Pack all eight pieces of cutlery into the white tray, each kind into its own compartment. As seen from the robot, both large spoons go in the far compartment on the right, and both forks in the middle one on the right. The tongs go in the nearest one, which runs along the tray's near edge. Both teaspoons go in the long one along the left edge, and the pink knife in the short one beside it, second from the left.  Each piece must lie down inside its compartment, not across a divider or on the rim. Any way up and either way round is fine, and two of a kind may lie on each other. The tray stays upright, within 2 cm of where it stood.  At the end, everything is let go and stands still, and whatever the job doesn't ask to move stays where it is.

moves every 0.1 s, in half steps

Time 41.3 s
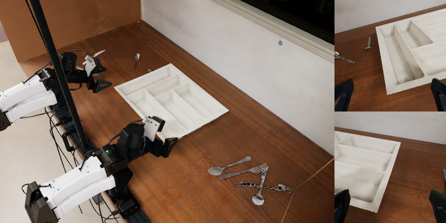C544 R494712439566527570574490434094 L430714527584537540537516408093

R524502495496500508460
R546502492493502515460
R565502491486500525460
R569478498487494526474
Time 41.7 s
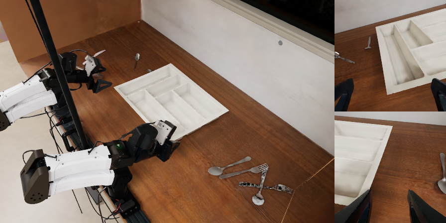C544 R502719436565543563571497429036 L430714527584537540537516408093

R555458505494492512486
R558456506492492513500
R567460502488496518500
R581462497483500524500
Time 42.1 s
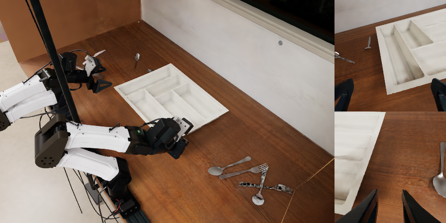C544 R511718435555560558570504429029 L430714527584537540537516408093

R583468496483502524500
R584468494482504523500
R586470491479506522500
R590474485475510520500
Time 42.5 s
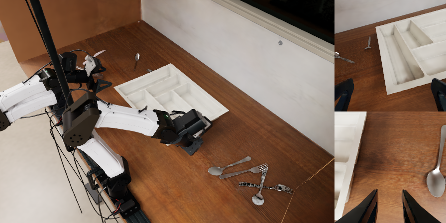C544 R521719434539578549566513426029 L430714527584537540537516408093

R592480484475512520500
R592484482472514520500
R592490482471514521500
R593496479471516521500
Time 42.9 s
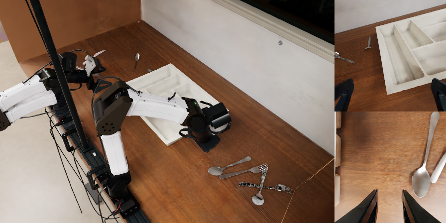C544 R532720431524591533560513421029 L430714527584537540537516408093

R592502482471518521500
R592514482471518521500
R591522483469518519500
R567514487478514511500
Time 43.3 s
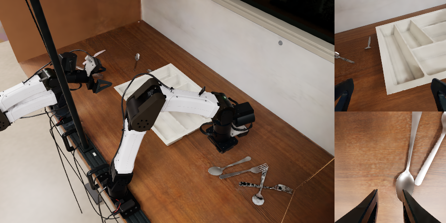C544 R543725429509598517552510415029 L430714527584537540537516408093

R554518489482512505500
R545516491483512504500
R544524493485510506500
R538524495485510506500
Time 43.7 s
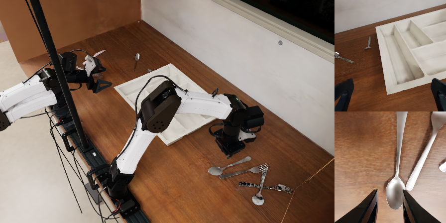C544 R548730427503600508547506412029 L430714527584537540537516408093

R530512498490506502500
R527506500492506499500
R522506504493504497500
R521510505493504497500
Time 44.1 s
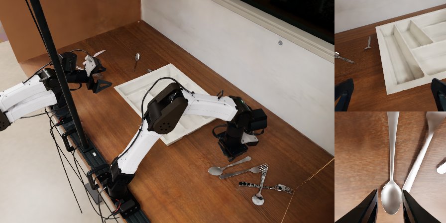C544 R550733426500600504544504410029 L430714527584537540537516408093

R519512506494502499500
R517510507494502499500
R517508507494502499500
R517504507
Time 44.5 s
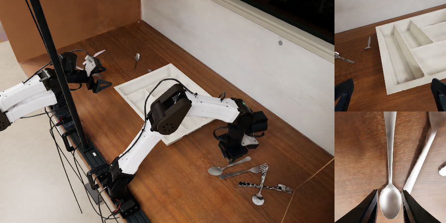C544 R550736425498600502543502410029 L430714527584537540537516408093

R517500507
R516496508
R516494508
R516494508
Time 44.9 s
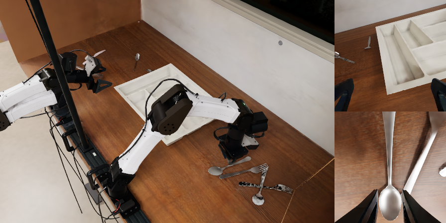C544 R550737425498600501543502410029 L430714527584537540537516408093

R516494508
R513494508
R508498504
hold
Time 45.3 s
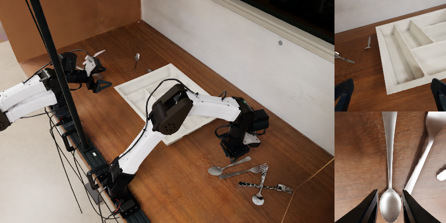C544 R552736426499600501543501410029 L430714527584537540537516408093

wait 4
R501512502
R504522502
R502534503
R503540505
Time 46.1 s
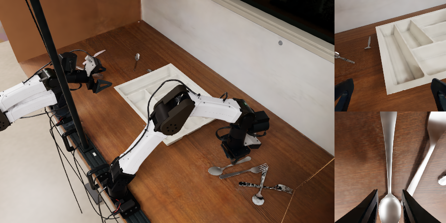C544 R553739427500600501543500410029 L430714527584537540537516408093

R498540501
R492540499
R486538498
R482538495499502506500
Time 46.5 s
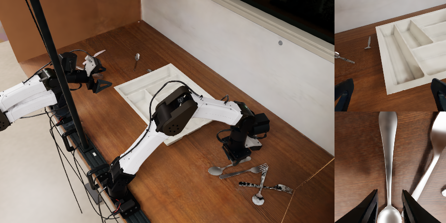C544 R555742427501600501543500410029 L430714527584537540537516408093

R482536495499502506500
R482534495499500506500
R482534495497500507500
R482534495497500507500
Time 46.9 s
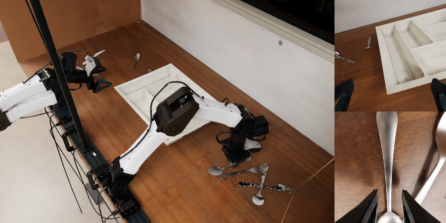C544 R555745427501600501542500409029 L430714527584537540537516408093

R482530495
R485524496
R485520496
R485518496
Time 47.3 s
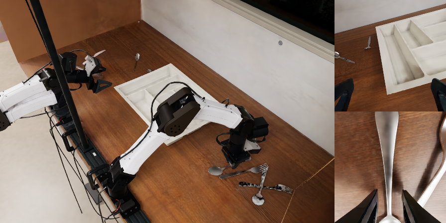C544 R554746427500600500542500409029 L430714527584537540537516408093

R485516496
R485516496
R488512496
R489510498
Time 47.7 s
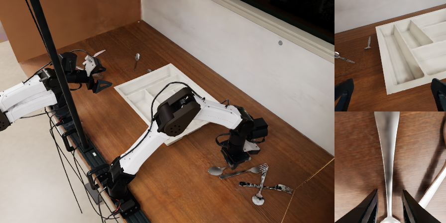C544 R554747427500600500542500409029 L430714527584537540537516408093

R490508497
R490510497500500503495
R489510498500500503495
R489510495500500503491
R491510494500500503491
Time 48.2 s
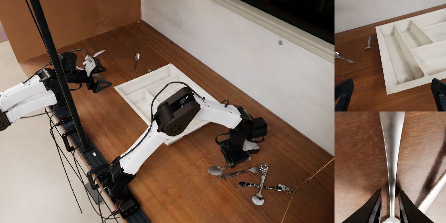C544 R554747428500600501543501410019 L430714527584537540537516408093

R491508491500502503491
R492510489497502502492
R492510486497502502493
R492508486497502502495
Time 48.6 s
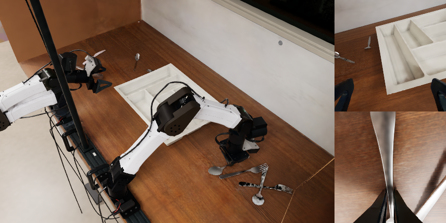C544 R553747429500600502543502410009 L430714527584537540537516408093

R492510486497502502495
R492510486497502502495
R492510486497502502495
R492510486497502502506
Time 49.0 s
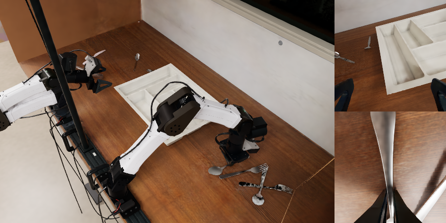C544 R553747429500600502543502410008 L430714527584537540537516408093

R492510486
R492510486
R492510489
R492510489
R492510489
R492510489
R492510489
R492486489 L492500520497500502460
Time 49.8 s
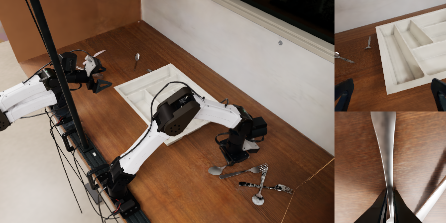C544 R554747429500600502543502410008 L430715527583538540537515409083

R492462489 L484500540493498505460
R494432492497504500500 L480494551490502507463
R504404499499506496500 L488480545489512505481
R522394507504508488500 L497462534496518501491
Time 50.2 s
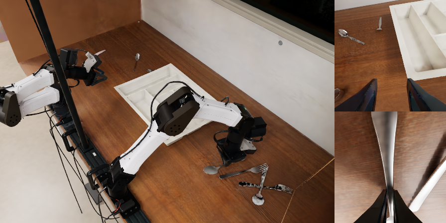C544 R549743427491600498541502409008 L424720538575551542545507411036

R529382524508516480500 L499454537497518500500
R521378537508522477500 L495454548498514501500
R514386541508524480500 L494456551500510503500
R507392559509528479500 L492460555499508506500
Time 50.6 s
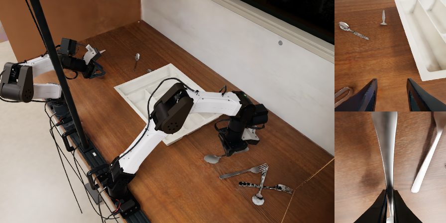C544 R550732431495600499533500406008 L421719545573558536544500410036

R502400569511534480500 L487462561496506508500
R500408566511534480500 L487464561496504508500
R497414573513540481500 L484466568495502511500
R495418577513544481500 L480468575493498515500
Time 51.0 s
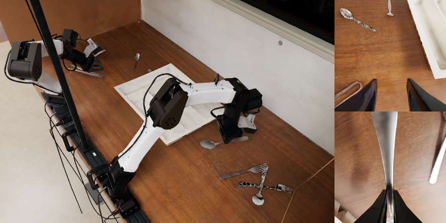C544 R548726441499600500518500402008 L418719553568568527545491411036

R496424564513538484500 L482468569498498511500
R494428571515540482500 L475472576497494517500
R491434575516546484500 L469476581491490521500
R494438561514538485500 L475476572495492518500
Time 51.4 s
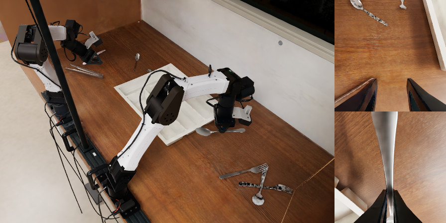C544 R545723452502600501500501400008 L415718563560577522549487414036

R493440566516540484500 L471478577495490518500
R494444571517546486500 L466480580489488522500
R499446557517538486500 L472480571495488518500
R500450566517540486500 L470482575495488521500
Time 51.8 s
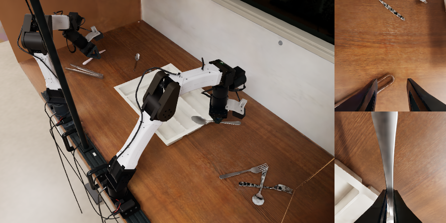C544 R542721462505600504482505402008 L411718572550585517554484417036

R495456569517544486500 L465482579490484524500
R500458559515536487500 L471484574494486519500
R494466565515538490500 L467488575492482520500
R498470570515542490500 L463488580489480522500
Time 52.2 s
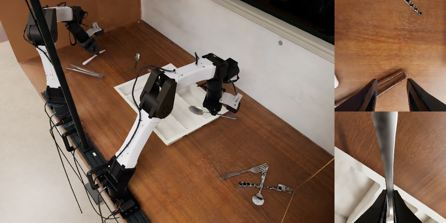C544 R540718471510599507465510407008 L407718581539592510560484421036

R501474558513536491500 L469488574494482519500
R494482565514538492500 L465494576493480522500
R495482569514542492500 L460494579490478524500
R499480562514536492500 L469496574495482521500
